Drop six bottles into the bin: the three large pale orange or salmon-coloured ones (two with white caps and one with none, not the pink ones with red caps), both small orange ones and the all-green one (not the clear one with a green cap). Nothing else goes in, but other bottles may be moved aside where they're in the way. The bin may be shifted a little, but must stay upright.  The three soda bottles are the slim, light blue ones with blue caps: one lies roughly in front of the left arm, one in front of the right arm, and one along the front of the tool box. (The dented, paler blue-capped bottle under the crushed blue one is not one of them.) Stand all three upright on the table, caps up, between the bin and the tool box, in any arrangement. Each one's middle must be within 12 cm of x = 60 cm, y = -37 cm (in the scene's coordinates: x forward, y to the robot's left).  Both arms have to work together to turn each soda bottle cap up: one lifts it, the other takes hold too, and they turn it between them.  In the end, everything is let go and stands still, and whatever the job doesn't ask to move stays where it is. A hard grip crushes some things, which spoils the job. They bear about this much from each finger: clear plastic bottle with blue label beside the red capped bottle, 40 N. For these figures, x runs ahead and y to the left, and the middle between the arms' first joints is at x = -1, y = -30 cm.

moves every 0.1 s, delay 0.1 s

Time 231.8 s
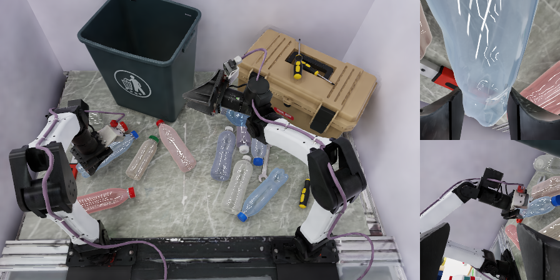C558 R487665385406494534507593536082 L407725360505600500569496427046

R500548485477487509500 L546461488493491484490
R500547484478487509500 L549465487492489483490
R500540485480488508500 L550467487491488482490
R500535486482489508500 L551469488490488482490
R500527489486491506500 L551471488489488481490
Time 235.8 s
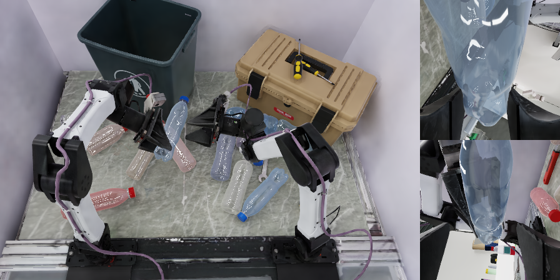C558 R487687375402488516488599501082 L475689356585548480547412488045

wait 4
R498501501499501501500
R497501503
R490501506499502502500
R484501510498503502500
R476502511497503502500
R471508512496503500500
R473514513494503499500
R476517513493503498500 L500502500
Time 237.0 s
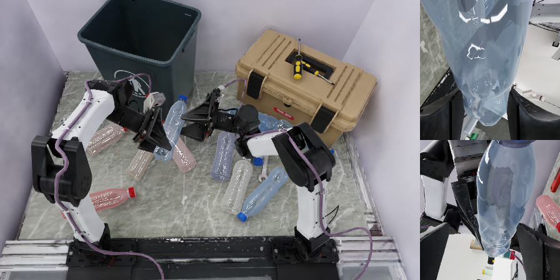C558 R482682376403483515484599506082 L475688356585548480547412487045

R480516511494503498500 L500503500
R485515510494503498500 L500503500
R490516509495503498500 L500502500
R493517509495503498500 L500502500
R495517508495503498500 L500502500
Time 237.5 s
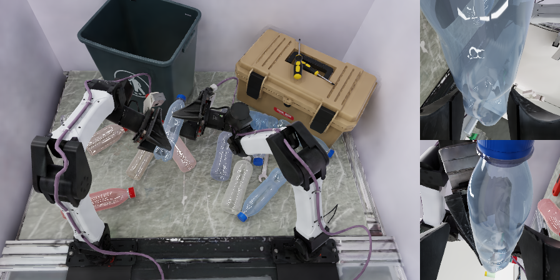C558 R476682378403484515484599504082 L475688356585548480547412487045

R495517508495503498500 L500502500
R496517507495503498500 L500502500
R496517507495503498500 L500502500
R496516506496502498460 L500502501
R497512504497501498460
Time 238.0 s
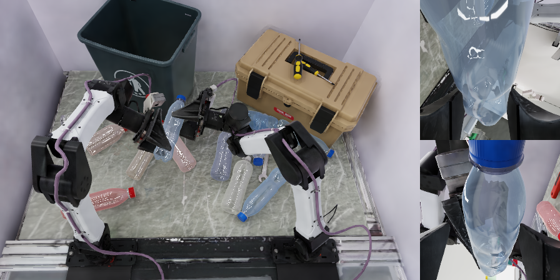C558 R475684379403485518485599503076 L475688355585548480547412487045

R499507501498500499460
R500500500499500500460
R501500500501500499460 L501502502502500500490
R501499501503500499460 L501502502504500500490
R502498502507500498490 L503504504507500499490
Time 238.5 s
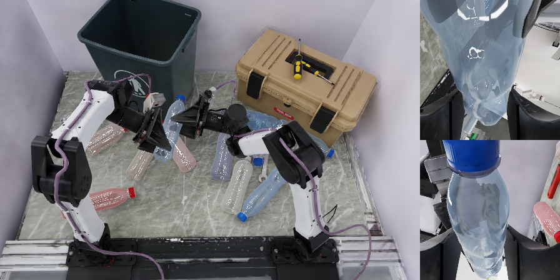C558 R475686380403486519486599501047 L475689355585548480547412487045

R504496503510500497490 L504505504510500498490
R506492504516499497490 L506505507516499497490
R506488504520498496490 L508504509521499496490
R508485504524498496490 L510503512525499496490
R510484505525498495490 L512503514526499495490
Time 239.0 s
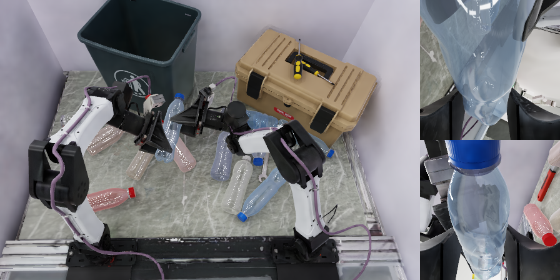C558 R474686381402487516490599514047 L475692357587548487545413478045

R512483505526499495490 L513502516527500495490
R513482505526500494490 L514500517528500495490
R513481506526500495490 L514499519528500495490
R513481506526500495490 L514498519528500494490
R513481506526500495490 L514497521528499494490
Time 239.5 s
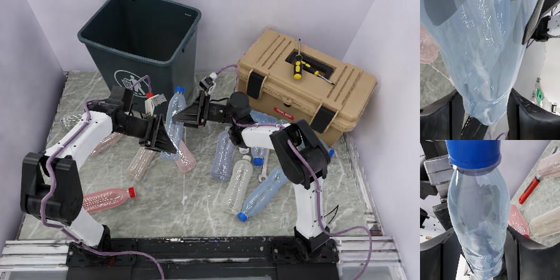C558 R476684382401490510495592540047 L479696360589545500541420456045

R513481506526501495490 L514496522528499494490
R514480506526501496490 L514494523529499494490
R514479507527501496490 L514492524530499494490
R513478507527501496490 L514491525530499494490
R513478507527501496490 L514490525530499494490
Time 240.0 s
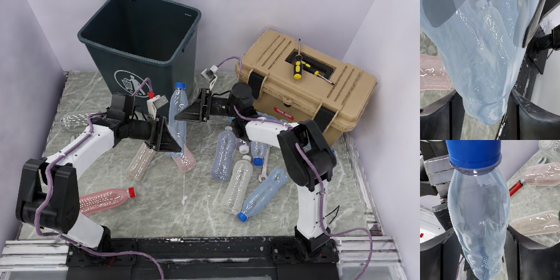C558 R478682383400494506499578562047 L482699366591539512537432437045

R514477506527501497490 L514488525530499494490
R514477506527501497490 L514487525530499494490
R514477506527501497490 L514486526531499494490
R514477506527502497490 L514485526531499493490
R515478506527502497490 L514485527531499493490
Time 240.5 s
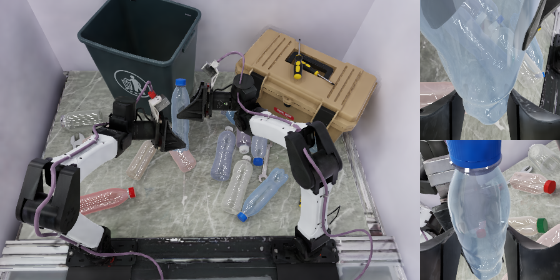C558 R480679384400498503501558581046 L485700372593530522535449421045

R515480507527502496490 L515485527531499493490
R515481507527502496490 L515485528531499493490
R515480506528501496490 L514483528531499493490
R513482505522502498490 L512484522525499494490
R512482504520501498490 L510483520524499494490
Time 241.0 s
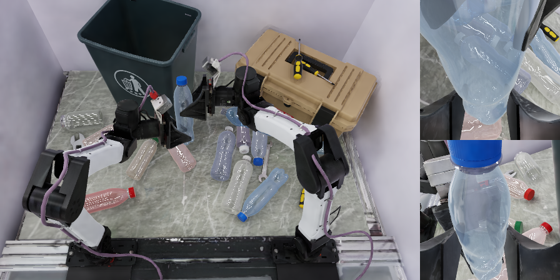C558 R482676386400503502503534594046 L489700379594518529533470411045

R511483503519501499490 L509483518523499495490
R511483503518501498490 L509483518522499495490
R511484502515501499490 L508483514519499495490
R510484502514501499490 L507483513518499495490
R510484502514501499490 L507483513518499495490
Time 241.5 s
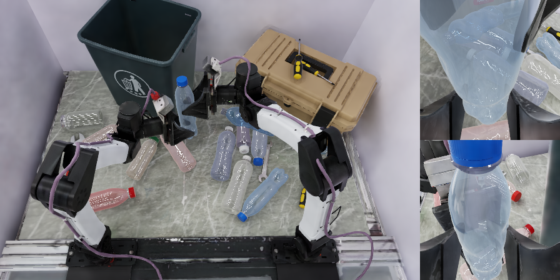C558 R484675387400506503504519598046 L491699384595510531532483407045

R510485502513501499490 L506483512517499496490
R510485502512501500490 L506483511516499496490
R510484501511501500490 L506483510516499496490
R510485501510501501490 L505483509514499496490
R509485501508501501490 L504484507512499497490
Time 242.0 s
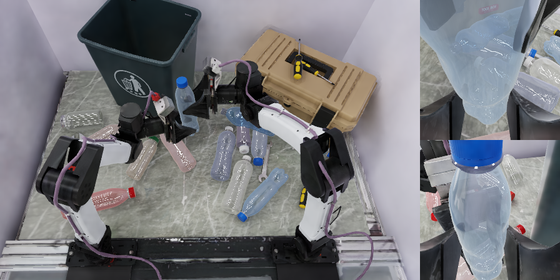C558 R484675387400507502503509600046 L492699386595505532532492406045

R509485501506501501490 L503484506510499497537
R509485501505501501490 L503484505510499497537
R509486501505501501490 L503484505509500497535
R508485500504501502490 L502487505507499498500
R505485498503500502490 L500490505505499498500
